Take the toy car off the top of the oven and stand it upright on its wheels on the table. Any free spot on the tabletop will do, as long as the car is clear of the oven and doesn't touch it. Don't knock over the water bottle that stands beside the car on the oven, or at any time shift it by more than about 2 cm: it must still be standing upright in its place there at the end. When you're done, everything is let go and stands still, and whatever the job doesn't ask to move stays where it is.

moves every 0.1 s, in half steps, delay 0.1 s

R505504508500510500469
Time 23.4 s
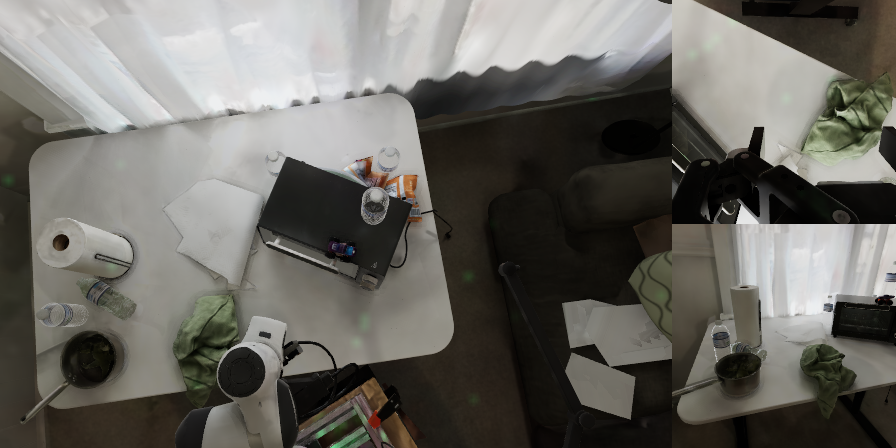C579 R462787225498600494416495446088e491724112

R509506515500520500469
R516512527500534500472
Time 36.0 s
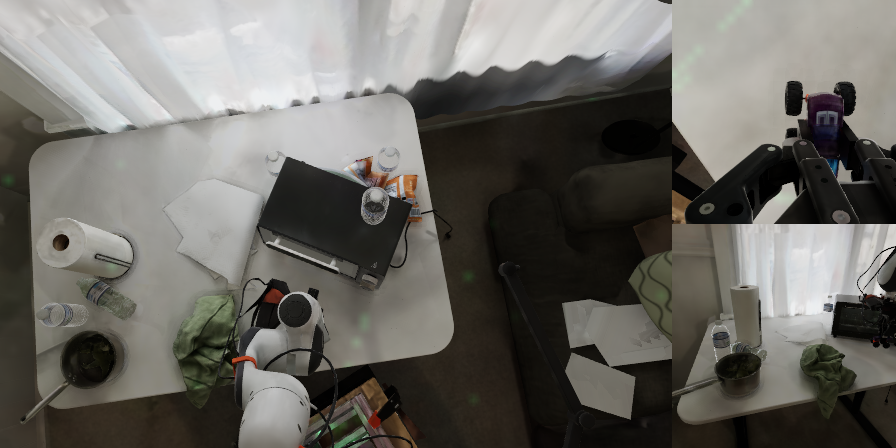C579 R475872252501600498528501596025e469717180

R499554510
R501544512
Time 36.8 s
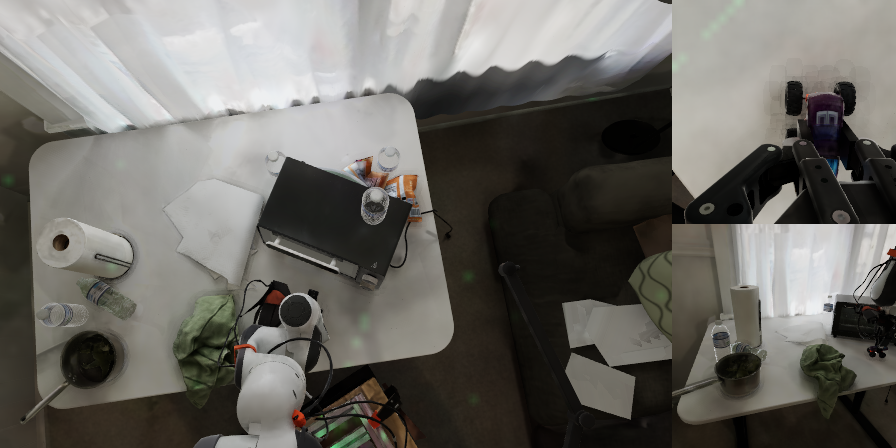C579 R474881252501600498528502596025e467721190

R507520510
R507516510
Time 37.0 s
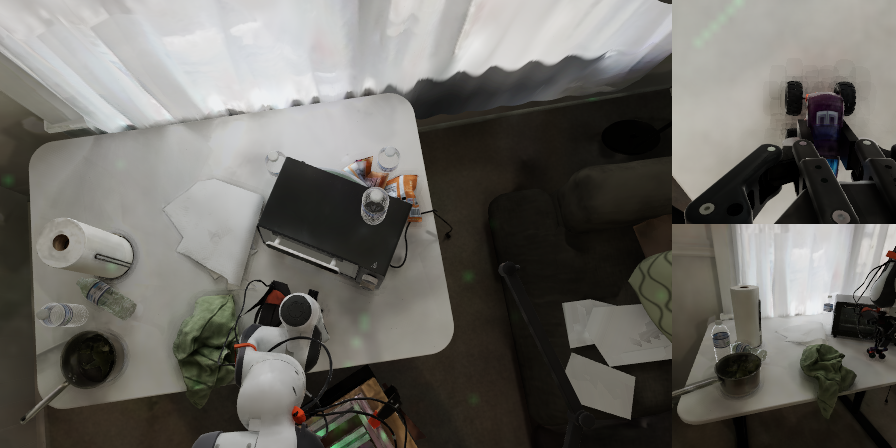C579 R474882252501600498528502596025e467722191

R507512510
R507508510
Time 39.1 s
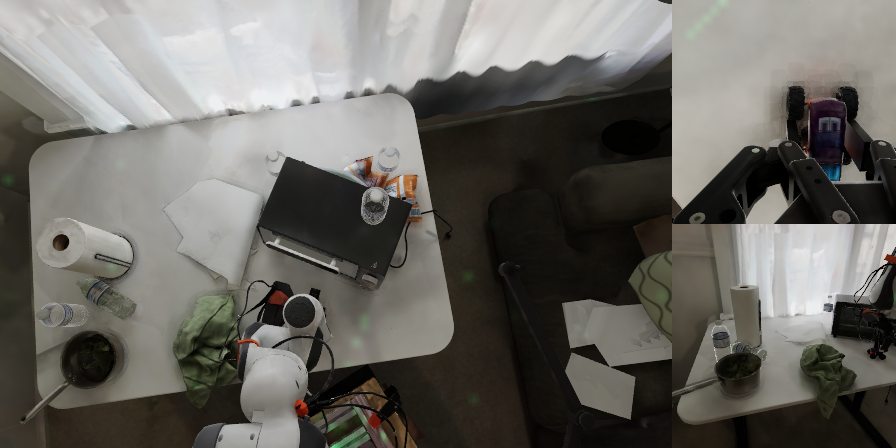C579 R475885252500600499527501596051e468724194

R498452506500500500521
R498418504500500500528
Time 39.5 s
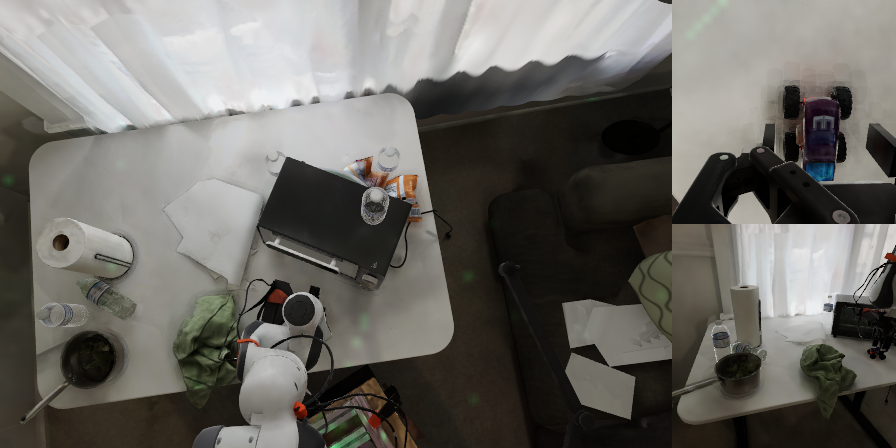C579 R475882254500600499526501597076e468722192

R498366494502502502508
R497398486
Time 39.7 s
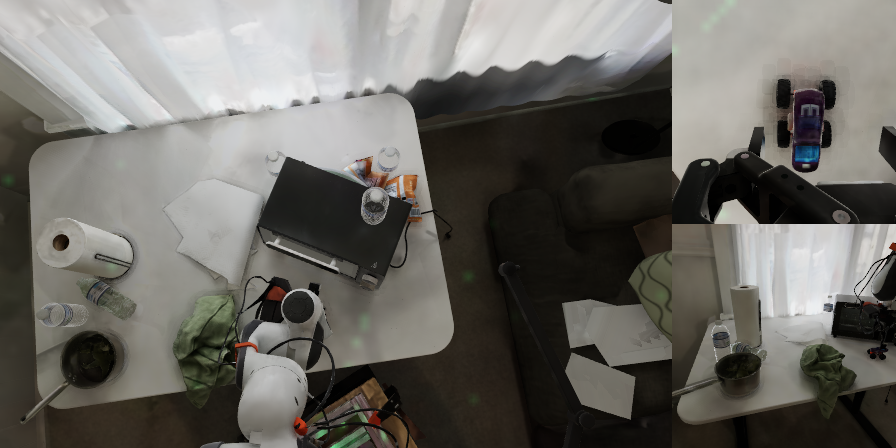C579 R475875255500600500526500597088e468719185

R497432480
R498460476
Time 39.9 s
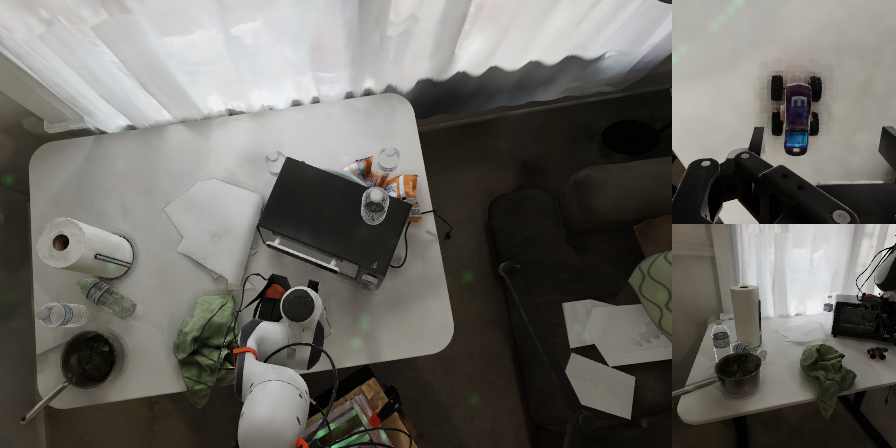C579 R475868256499600501526500597088e469716180

R498476476
R501480478
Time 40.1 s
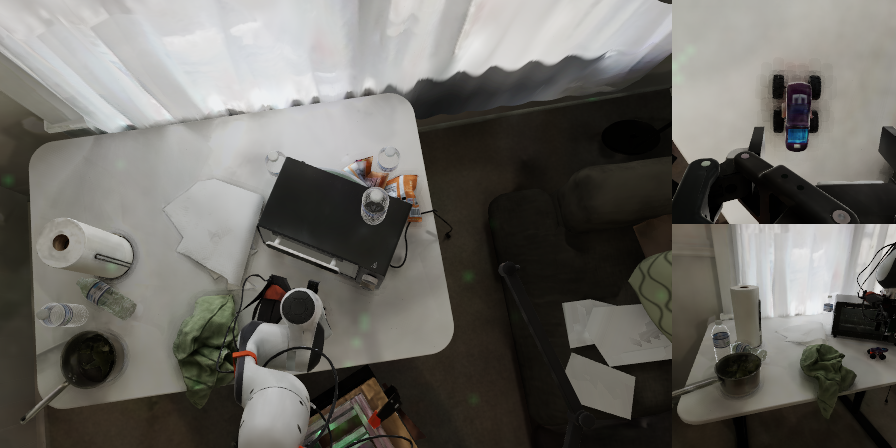C579 R475866256499600501526500597088e470716177

R499480484
R499482490
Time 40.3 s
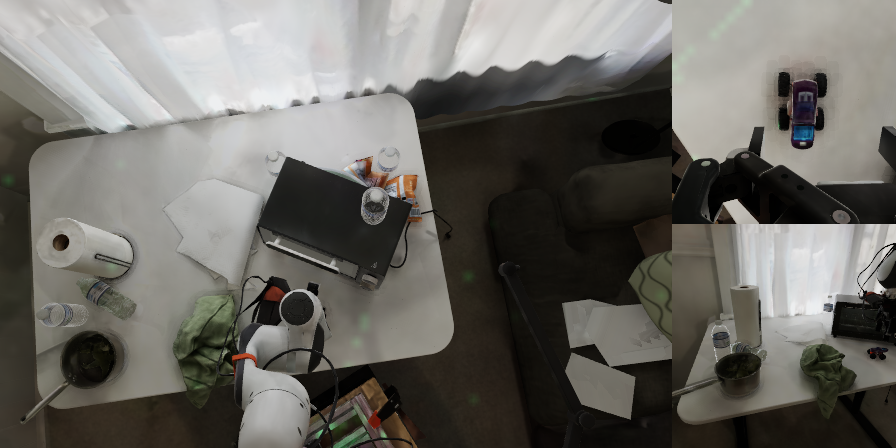C579 R475866254499600500526500597088e470715176

R500486496
R500494498
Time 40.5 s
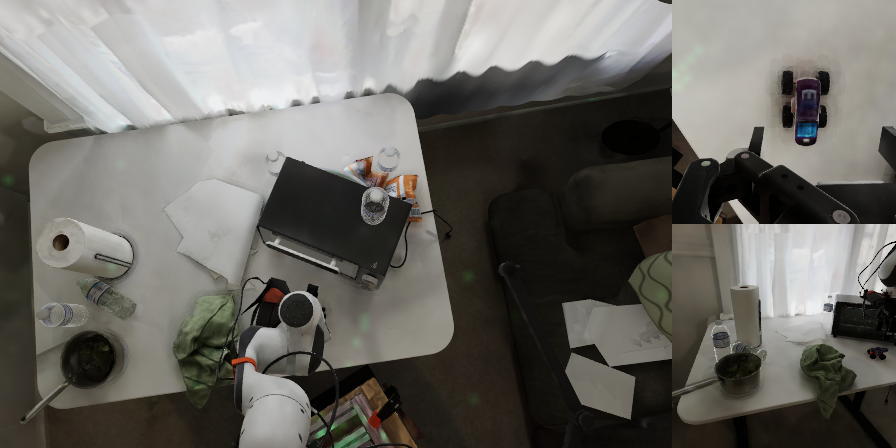C579 R475864253499600500527500596088e470715174

hold
R500504502
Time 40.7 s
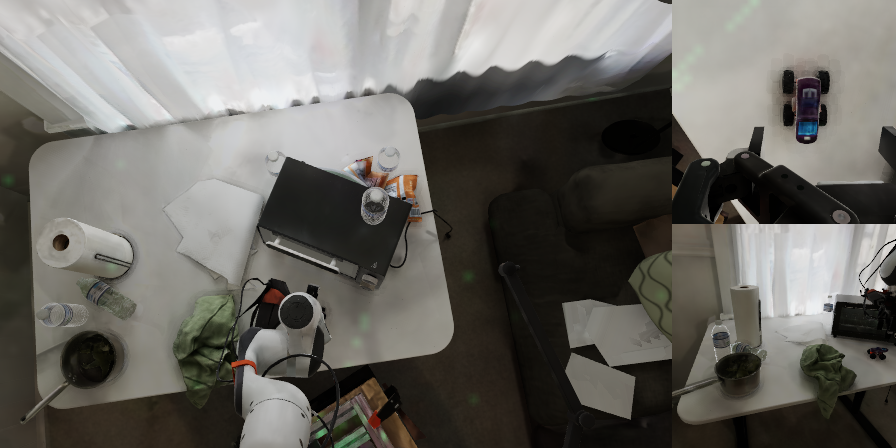C579 R475863253499600500527500596088e471714172

R500504504
R500504504
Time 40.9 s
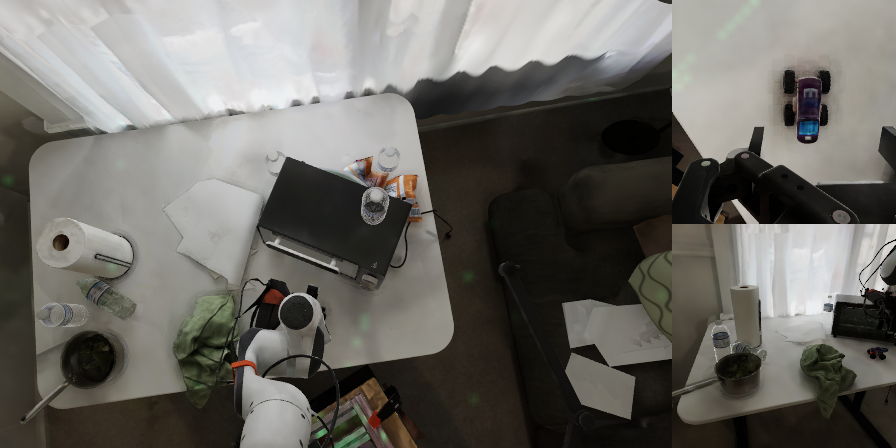C579 R475864253499600500527500596088e471714172

R500504504
R500504504
R502504504
R502504504
R502504504
R502504504
R502504504
R500504506
R500502506
R500502506
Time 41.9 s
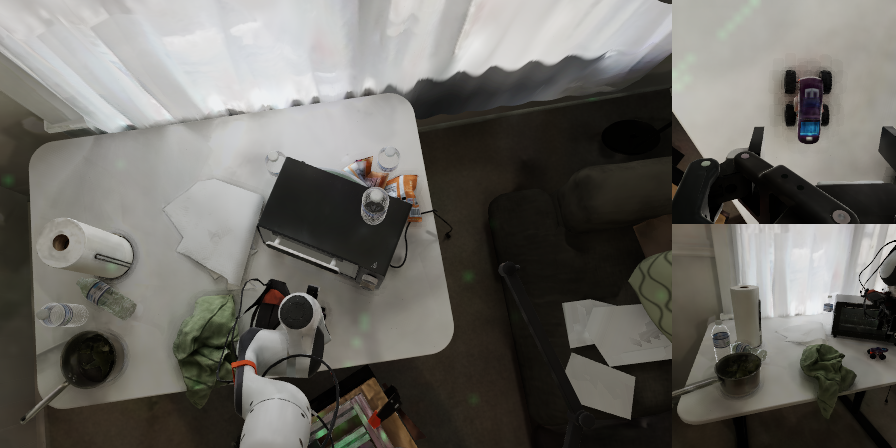C579 R475864253499600500527500596088e471714173

R500500504
hold
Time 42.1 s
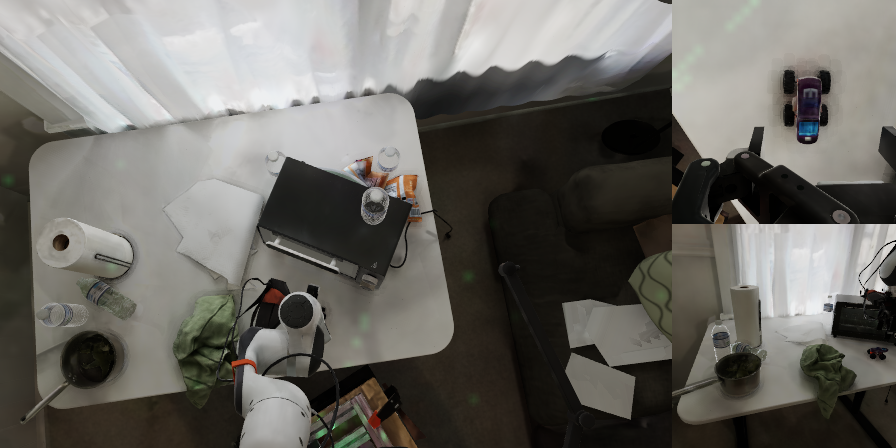C579 R475864253499600500527500596088e471714173

hold
hold
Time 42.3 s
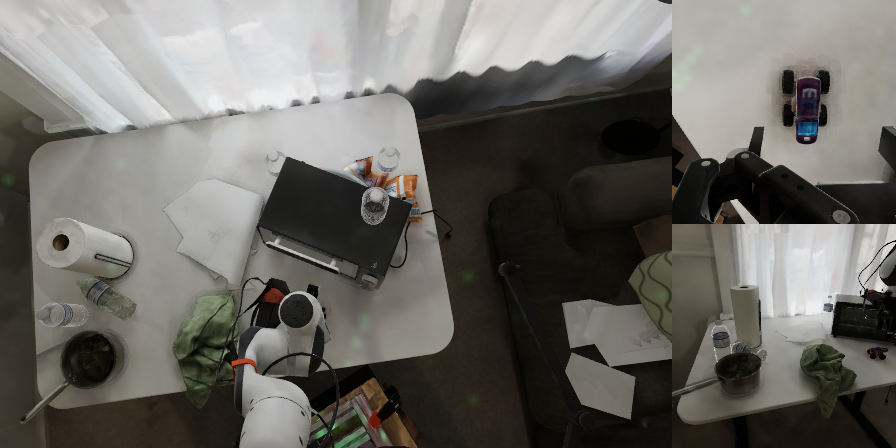C579 R475864253499600500527500596088e471714173

hold
hold
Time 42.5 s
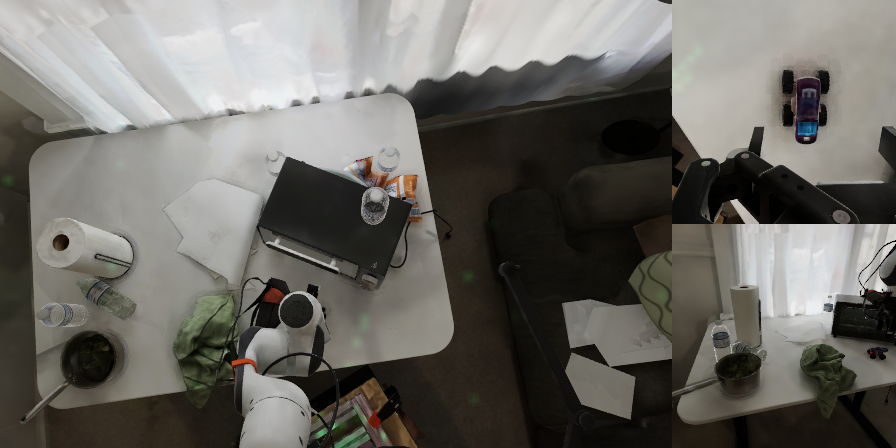C579 R475864253499600500527500596088e471714173

hold
hold
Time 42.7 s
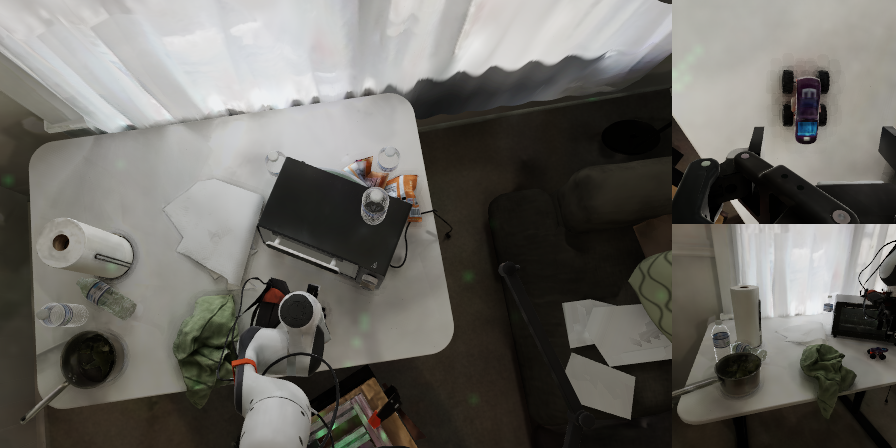C579 R475864253499600500527500596088e471714173

hold
hold
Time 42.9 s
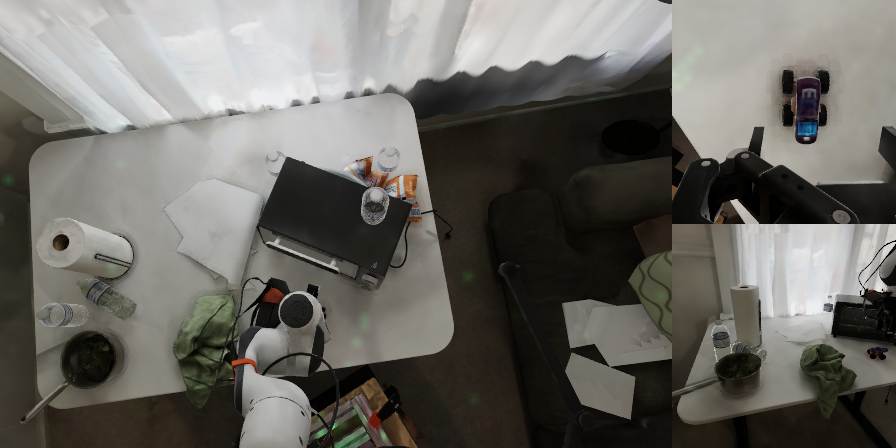C579 R475864253499600500527500596088e471714173

hold
hold
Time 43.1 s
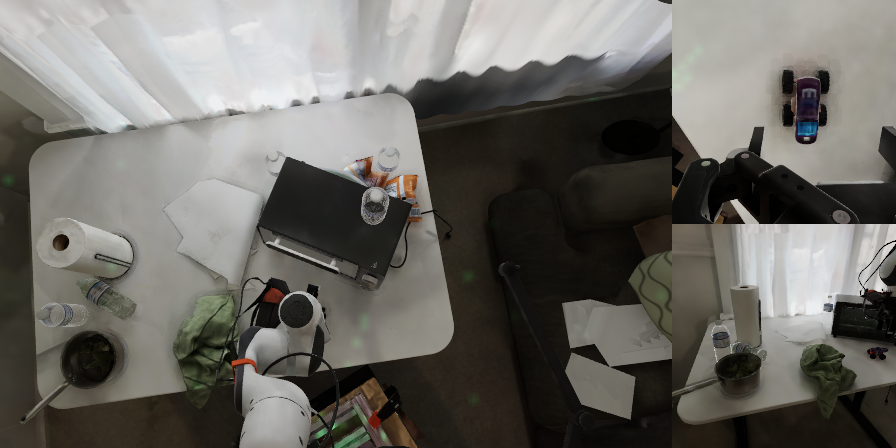C579 R475864253499600500527500596088e471714173

hold
hold
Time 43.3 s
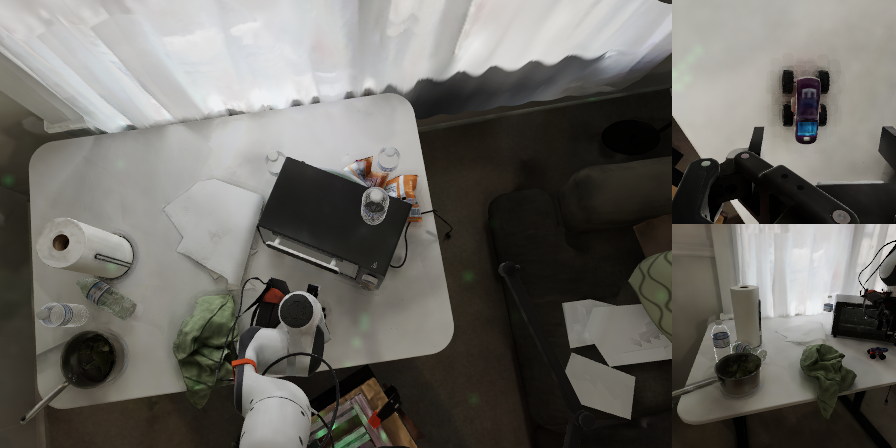C579 R475864253499600500527500596088e471714173

done
